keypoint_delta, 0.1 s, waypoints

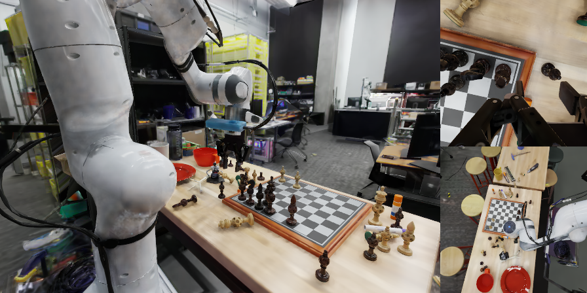R 39 262 732, -10 99 -10, -81 -2 58, 45. Camera 391, 0 24 97, 100 0 0

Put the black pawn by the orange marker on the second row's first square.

R468515508519501515510503518
